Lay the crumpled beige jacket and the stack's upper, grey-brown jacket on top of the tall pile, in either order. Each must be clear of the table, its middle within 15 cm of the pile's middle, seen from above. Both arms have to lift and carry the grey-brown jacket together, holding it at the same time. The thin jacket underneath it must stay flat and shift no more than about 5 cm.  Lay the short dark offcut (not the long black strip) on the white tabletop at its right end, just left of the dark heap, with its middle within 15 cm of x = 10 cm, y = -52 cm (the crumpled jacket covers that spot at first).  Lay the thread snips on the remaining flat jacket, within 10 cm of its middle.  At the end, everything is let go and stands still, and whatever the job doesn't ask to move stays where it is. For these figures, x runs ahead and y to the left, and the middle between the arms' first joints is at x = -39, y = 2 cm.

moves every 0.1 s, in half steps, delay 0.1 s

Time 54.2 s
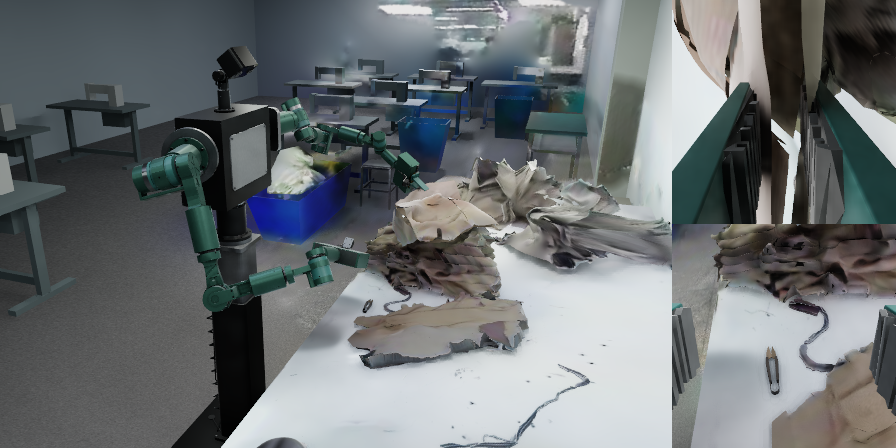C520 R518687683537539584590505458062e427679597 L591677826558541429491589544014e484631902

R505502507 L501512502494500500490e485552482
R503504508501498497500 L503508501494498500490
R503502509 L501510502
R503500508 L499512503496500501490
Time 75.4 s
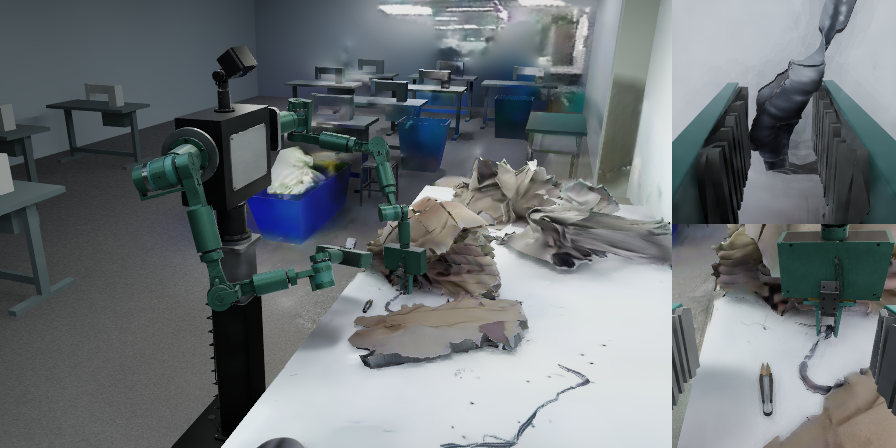C520 R520688688538535586591500459062e428680602 L565743738507600495419508558023e540619787

L497472492
L497472492
L497472492
L496474495
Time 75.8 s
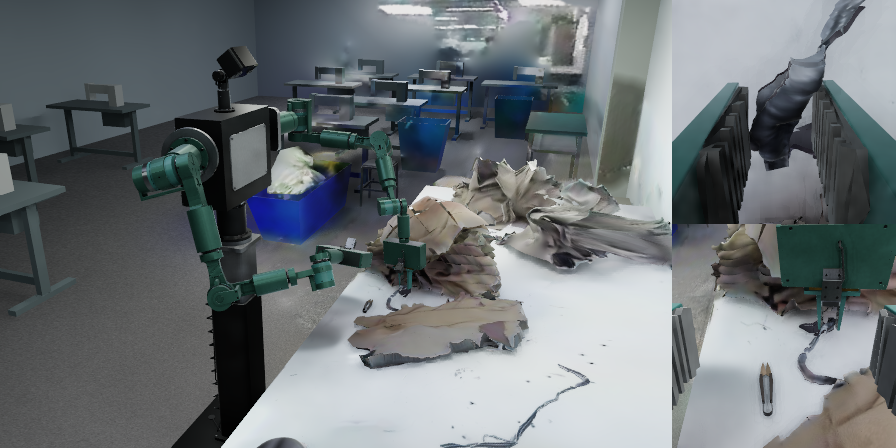C520 R520688688538535586591500459062e428680602 L564738736507600495419508558023e541615787

L499480496500498500490
L495478493
L493476492500498500490
L493474492501496502490
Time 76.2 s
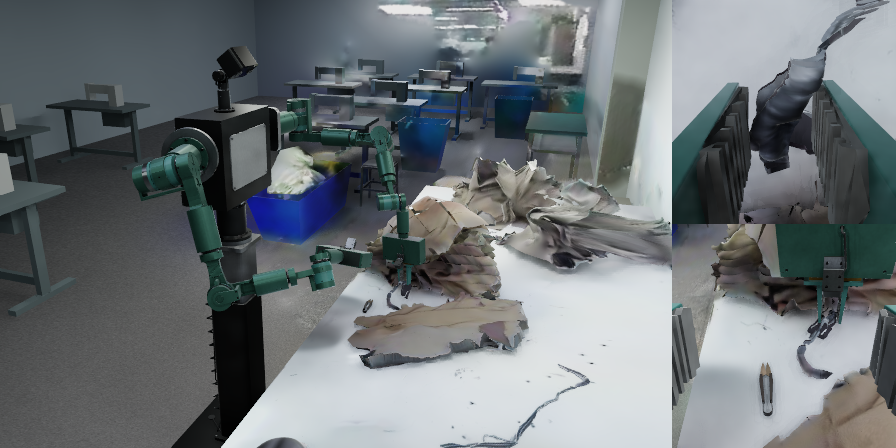C520 R520688688538535586591500459062e428680602 L563733735507600495418508556023e541610786

L493474492
L493476492
L490474491500498500490
L490474491
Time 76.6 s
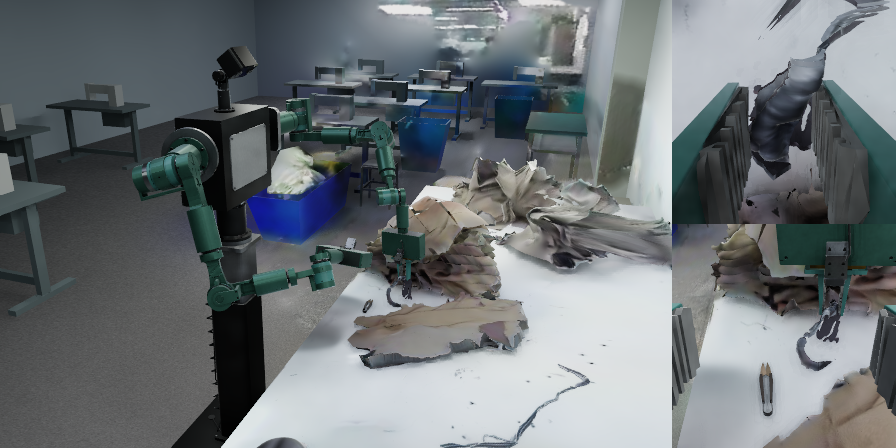C520 R520688688538535586591500459062e428680602 L562728734506600496417507555023e541606786

L493480492
L493480492500498500490
L493476492501496502490
L492474490
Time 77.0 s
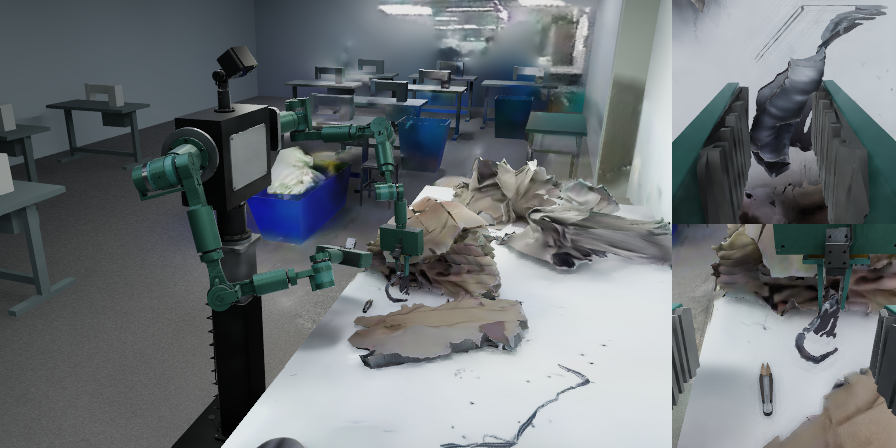C520 R520688688538535586591500459062e428680602 L560724733506600497416507554023e541602785

L490476491502496499490
L490476491
L490474491501498502490
L490474491
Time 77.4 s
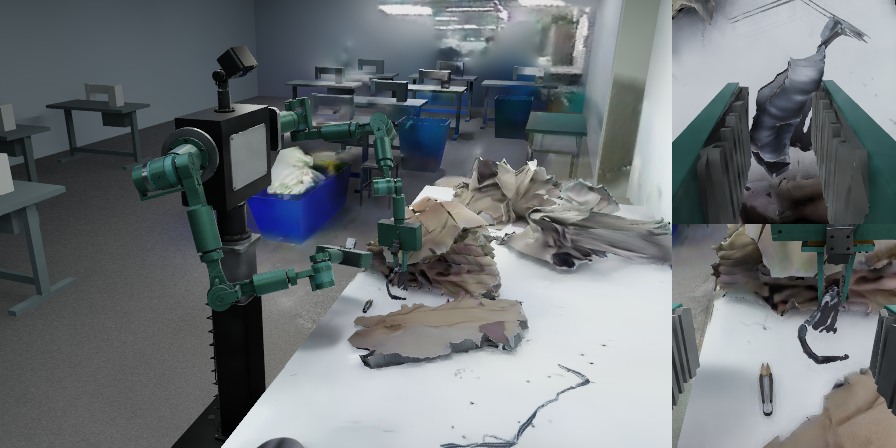C520 R520688688538535586591500459062e428680602 L558718731505600498415506552023e540598784

L494480494
L493480492500498500490
L490478491
L490476491500496500490
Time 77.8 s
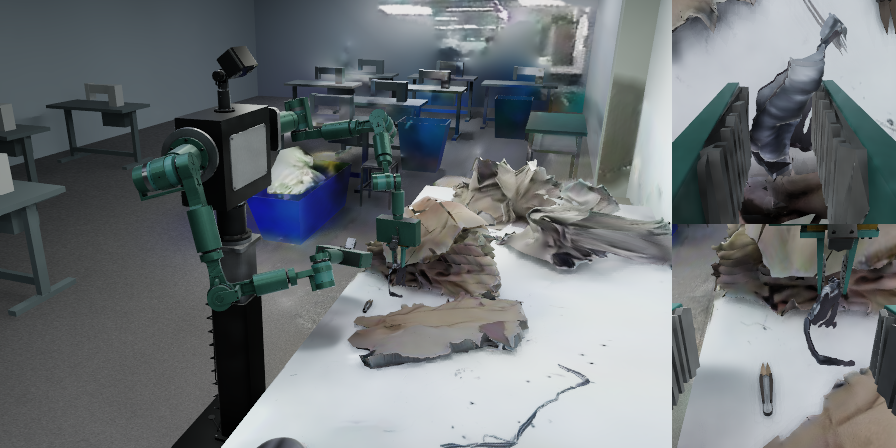C520 R520688688538535586591500459062e428680602 L556714729505600498414506551023e540595783

L490476491
L490474491501498502490
L490476491
L490476489500496500490
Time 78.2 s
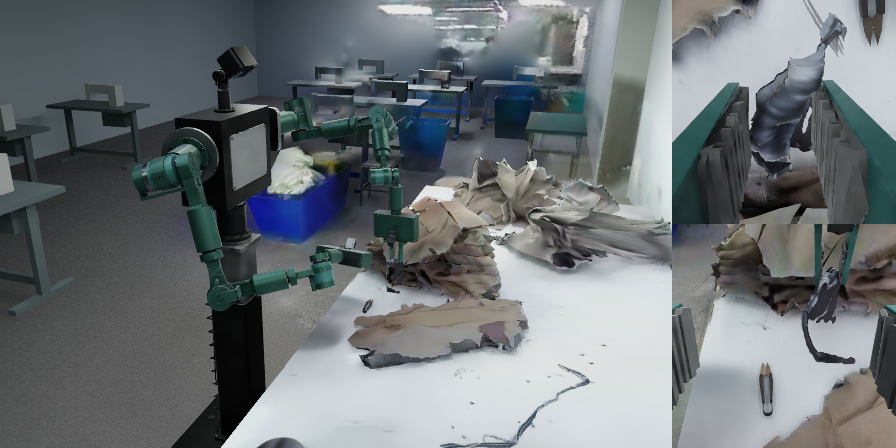C520 R520688688538535586591500459062e428680602 L553709727504600498413504549023e539591783

L491480493
L491480493
L490478489501498502490
L489478487
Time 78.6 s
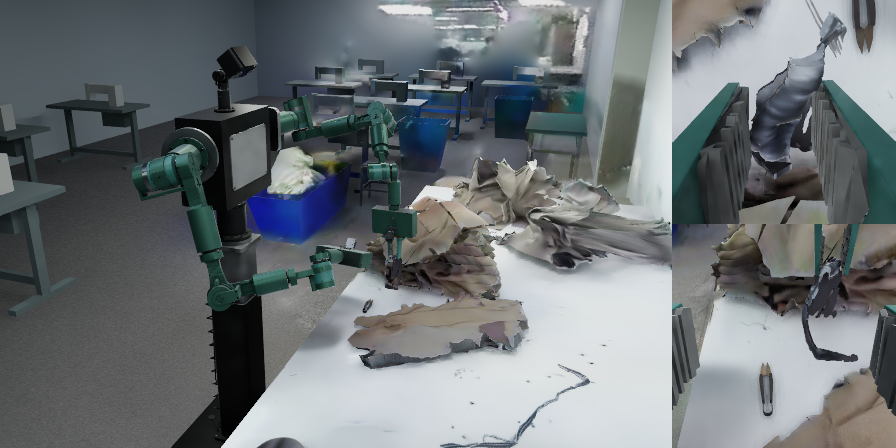C520 R520688688538535586591500459062e428680602 L551704725503600499412503548023e538588782

L486478490501496502490
L490476489
L490476489
L488476489502496499490
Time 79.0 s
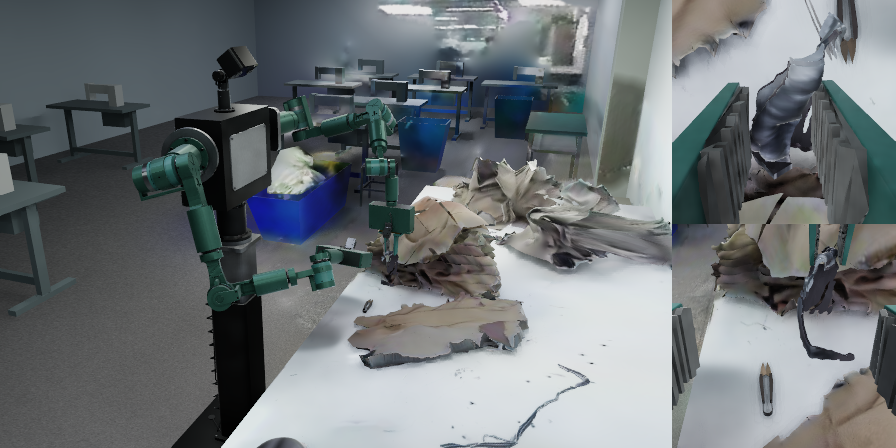C520 R520688688538535586591500459062e428680602 L548699723503600499411503545023e536585780

L490482491
L490482491
L490480489501498502490
L487478488501496502490
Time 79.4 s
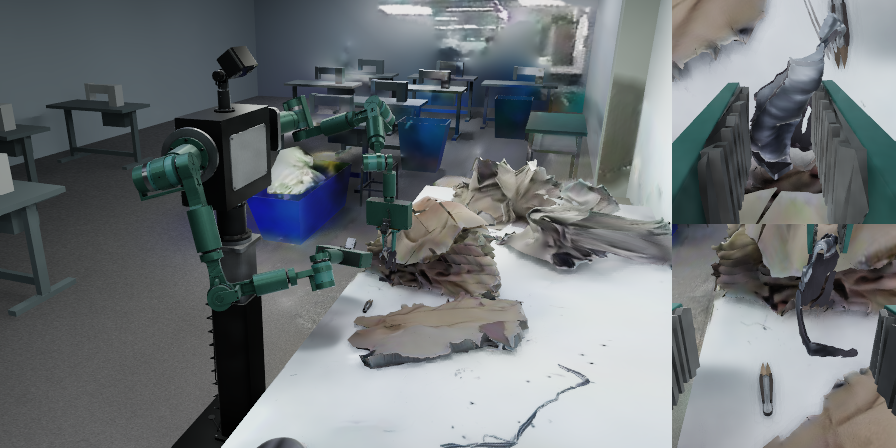C520 R520688688538535586591500459062e428680602 L546695721502600500410502544023e535582778

L486478486
L488478485500496500490
L489478487
L487478488
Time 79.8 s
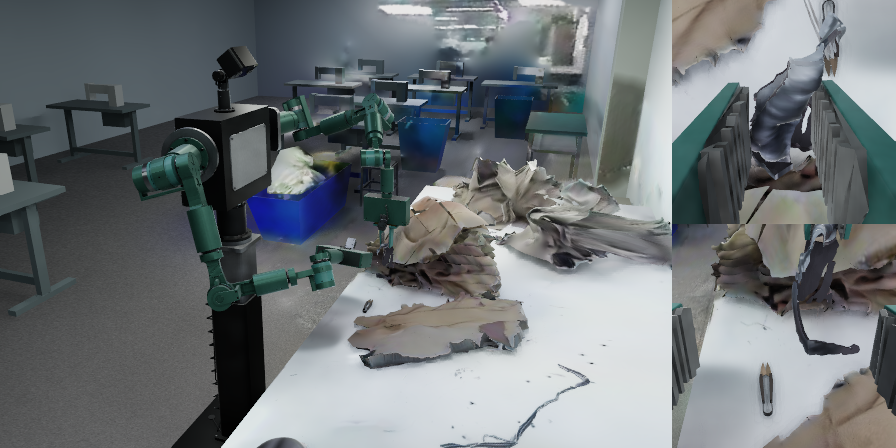C520 R520688688538535586591500459062e428680602 L543690718502600501409502542023e533580777

L490482491500498500490
L490482491501496502490
L487480488
L486478486500496500490
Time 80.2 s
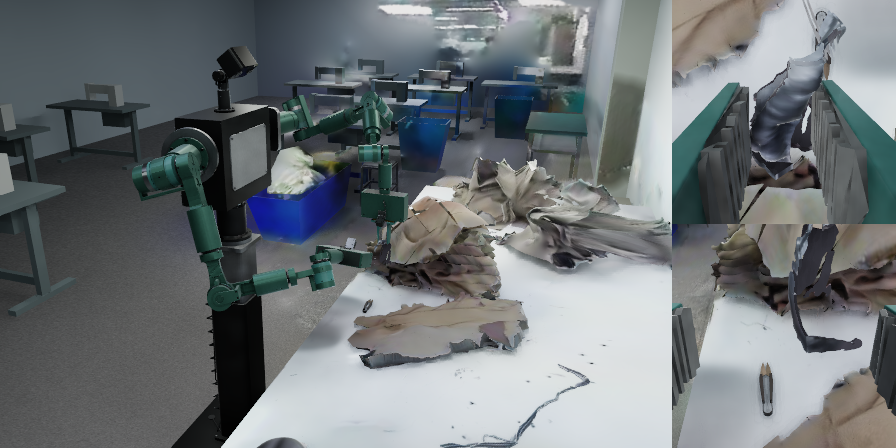C520 R520688688538535586591500459062e428680602 L541686716501600501408501540023e531578775

L487480488
L487480488500498500490
L487478488501496502490
L487478488
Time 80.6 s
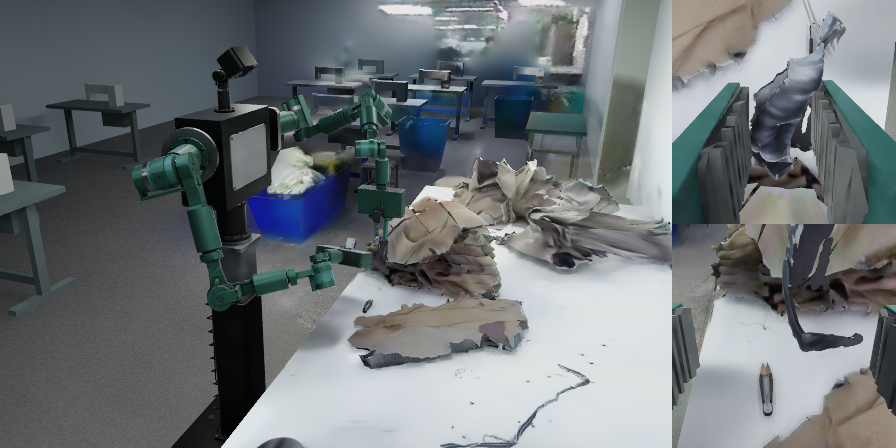C520 R520688688538535586591500459062e428680602 L538682713501600501407501537022e529576774

L490484489
L490484489500498500490
L488480489500496500490
L487478488
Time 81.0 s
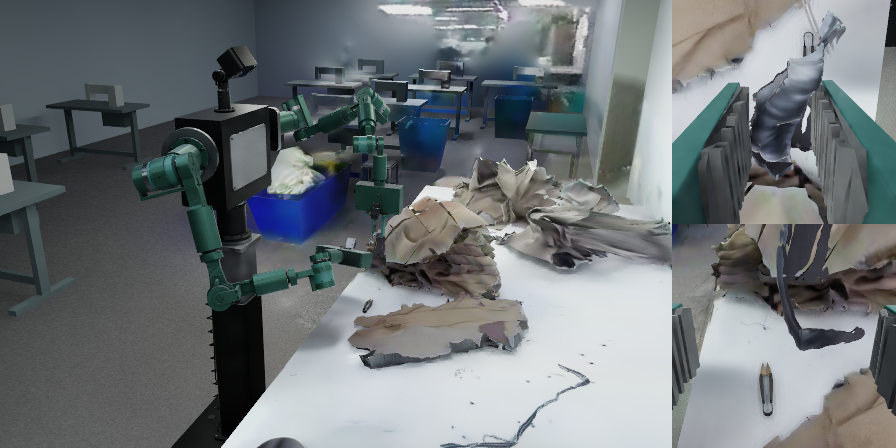C520 R520688688538535586591500459062e428680602 L536678710501600501407500536022e527575772

L489478487500496500490
L493488492
L497498499
hold
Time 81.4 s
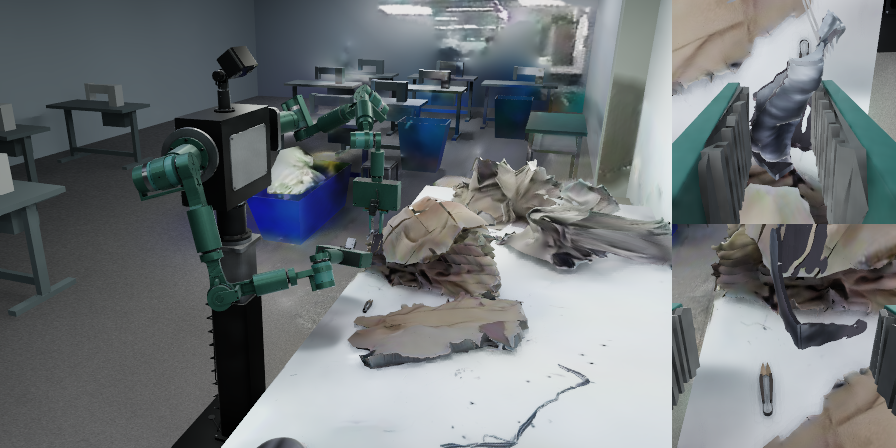C520 R520688688538535586591500459062e428680602 L534675709501600501406500534022e526573771

hold
hold
hold
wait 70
R505504509500500500514
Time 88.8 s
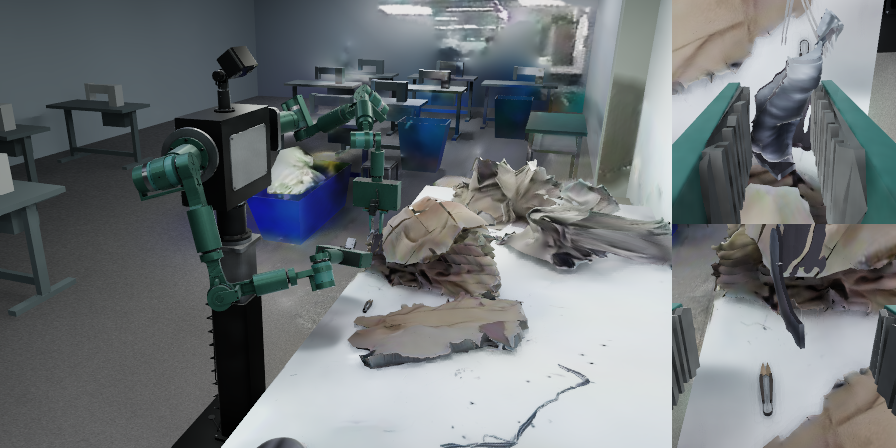C520 R520688688538535586591500459062e428680602 L534675709501600501406501534022e526573771

R511508519500500500514
R512508523500500500507
R512506521
R512508521
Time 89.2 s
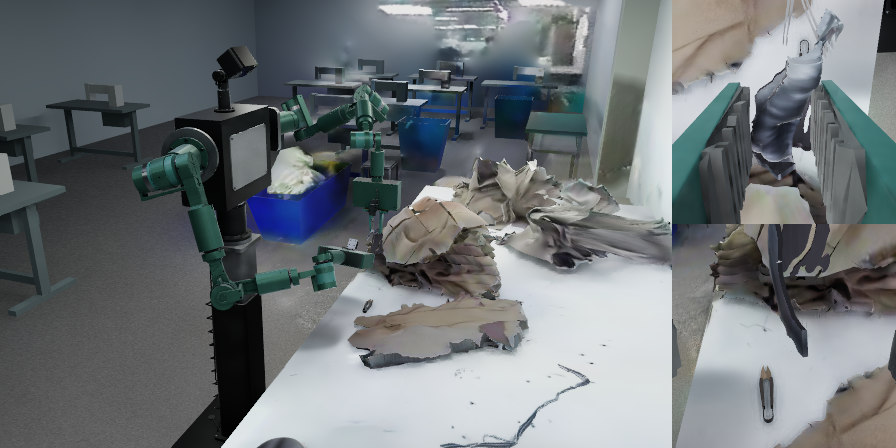C520 R522691692538535586591501459076e429680606 L534675709501600501406501534022e526573771

R512508521
R512506521
R509506520
R509506518
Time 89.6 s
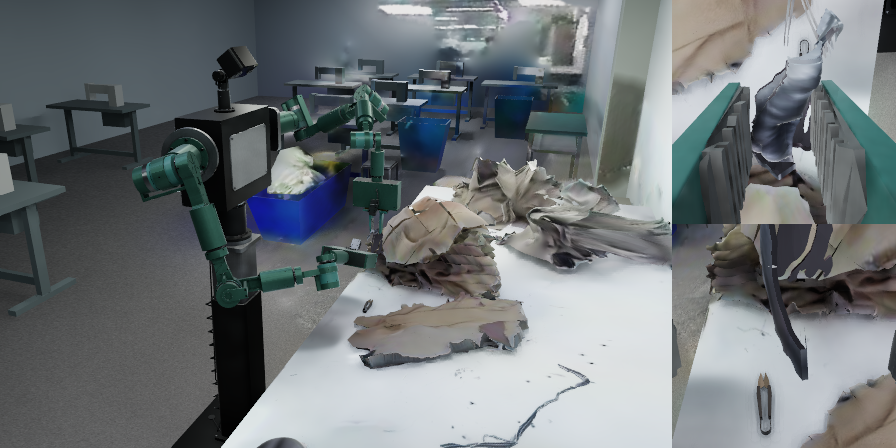C520 R525692697538535586591501459076e431680609 L534675709501600501406501534022e526573771

R508506516
R507504514
R507504513
R507504513
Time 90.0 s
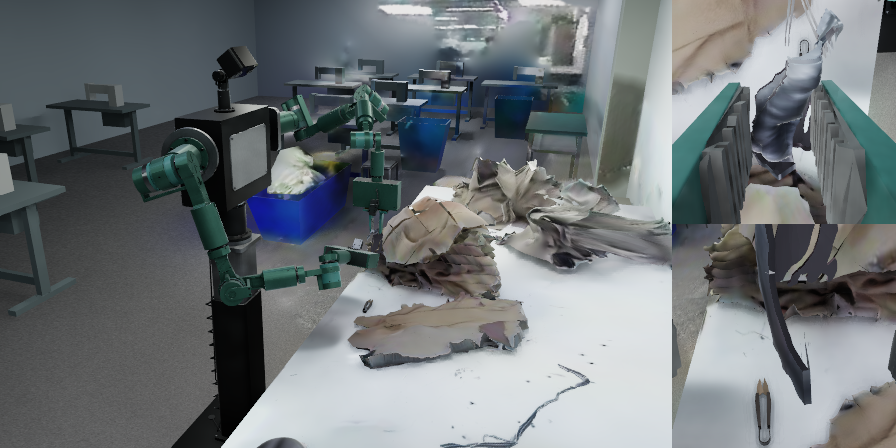C520 R526694700538535586591501459076e433679612 L534675709501600501406501534022e526573771

R505504509
R503504509
R503504509
R503502508
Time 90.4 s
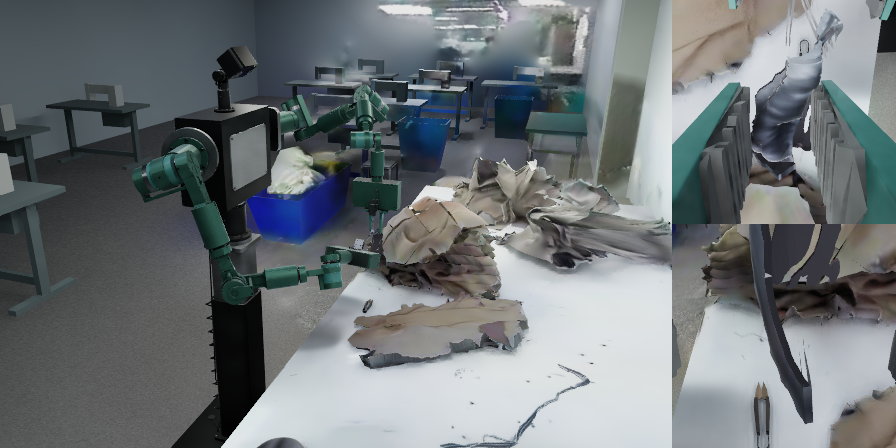C520 R527695702538535586591501459076e433679614 L534675709501600501406501534022e526573771

R503502508
R505502507
R502502506
R502500506
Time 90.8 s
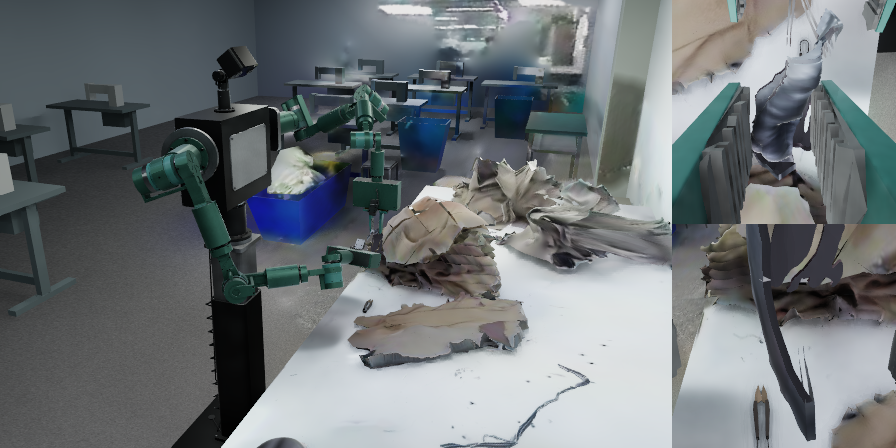C520 R528695703538535586591501459076e434679615 L534675709501600501406501534022e526573771

R502502506
R501502504
R501500504
R501500504
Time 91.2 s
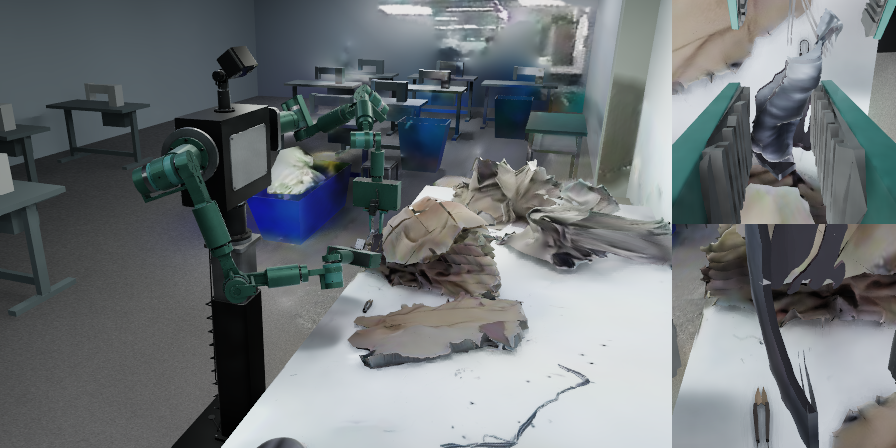C520 R528695704538535586591501459076e434679616 L534675709501600501406501534022e526573771

R501502504
R504502505
R502502506
R501502504
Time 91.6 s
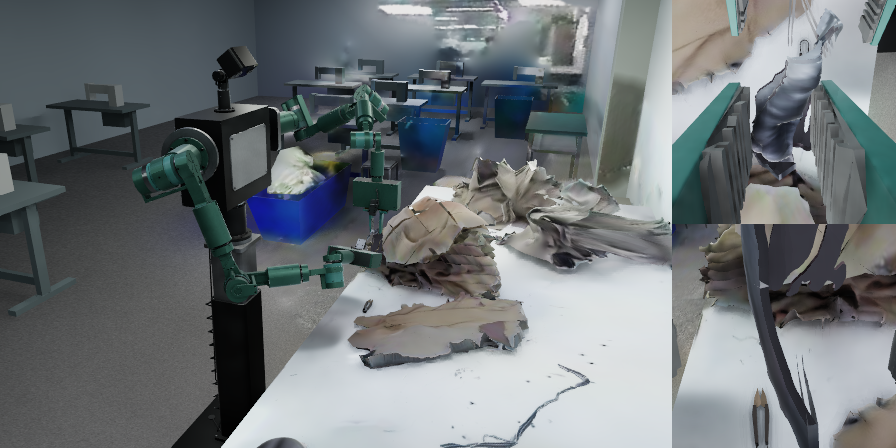C520 R529696705538535586591501459076e435678617 L534675709501600501406501534022e526573771

R501502504
R501502504
R501502504
hold
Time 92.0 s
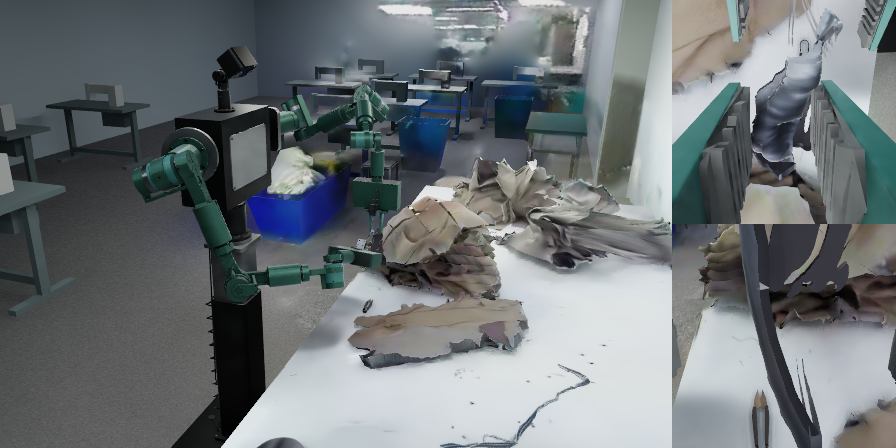C520 R529696706538535586591501459076e435678617 L534675709501600501406501534022e526573771

hold
hold
hold
R500500500500500500460
R500500500500500500460
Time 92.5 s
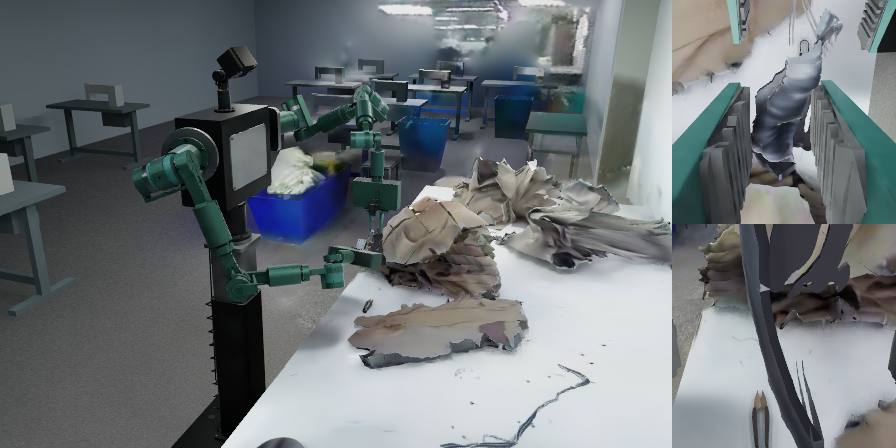C520 R529696706538535586591501459067e435678618 L534675709501600501406501534022e526573771

R500498500500500500460
R500498500500500500460
R500500500500500500460
R500500500500500500467
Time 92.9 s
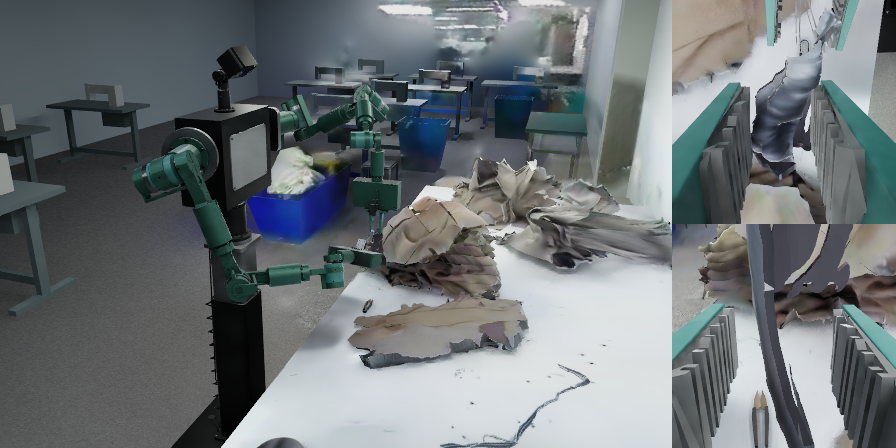C520 R529696706538535586591501459017e435678618 L534675709501600501406501534022e526573771

R500500500500500500478
R500500500500500500490
R500500500500500500490
R500500500500500500490
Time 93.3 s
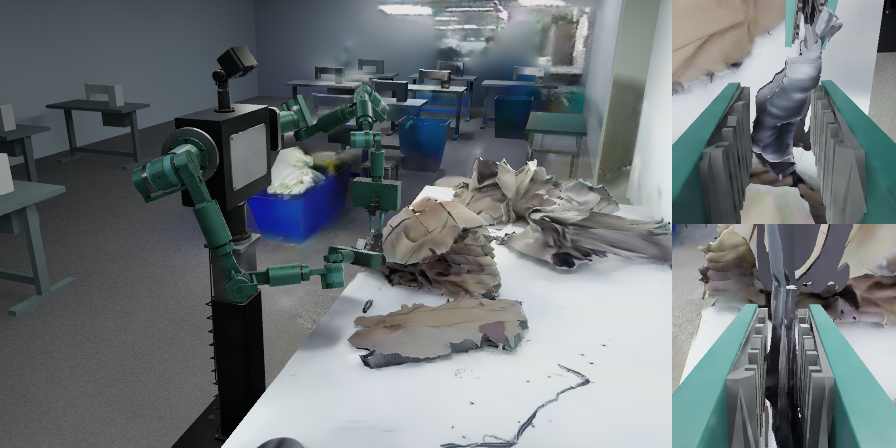C520 R529696706538535586591501459011e435678618 L534675709501600501406501534022e526573771

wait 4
L500500500501500502535
L500498500500500500535
L500498500500500500528
L500500500500500500517
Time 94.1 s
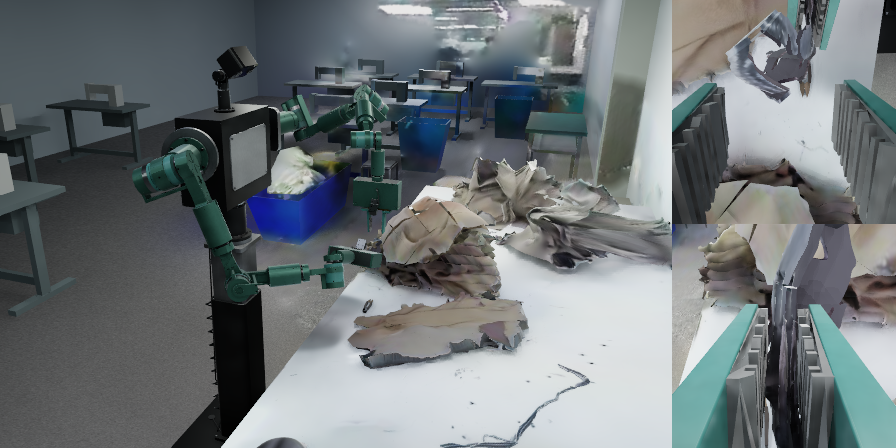C520 R529696706538535586591501459011e435678618 L534675709501600501406500534050e526573771

L499500498500500500505
hold
hold
hold
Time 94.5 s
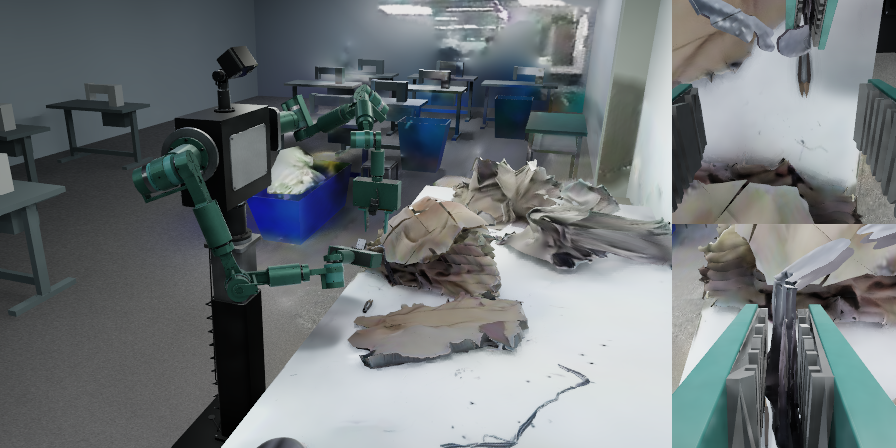C520 R529696706538535586591501459011e435678618 L534675709501600501406500534056e526573771

hold
hold
hold
hold
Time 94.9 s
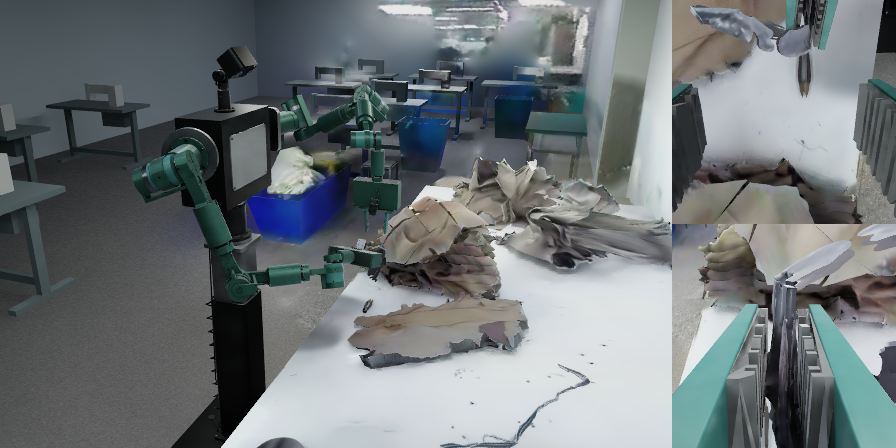C520 R529696706538535586591501459011e435678618 L534675708501600501406500534056e526573771

hold
hold
R500502494e500500494
R501504478495498498490e506494475
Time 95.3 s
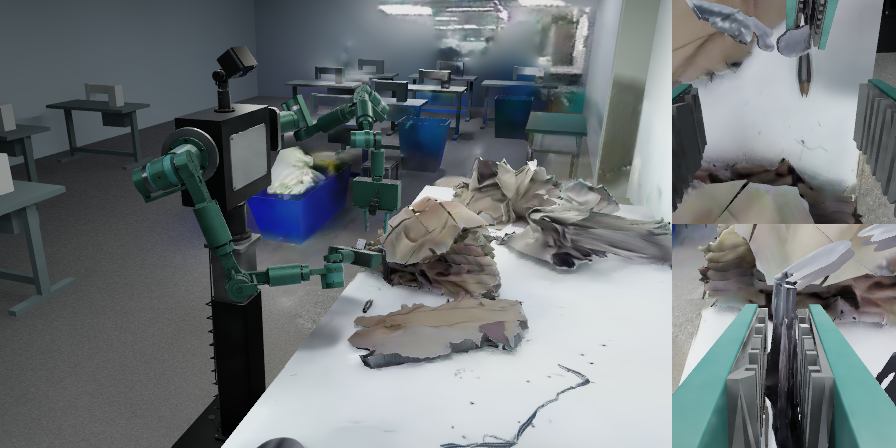C520 R529696706538534586591501459011e436678615 L534675708501600501406500534056e526573771

R499506460489494498490e514486450
R498512435484492497490e518476426
R498516410480492497490e519466404
R496518387476492498490e520452387
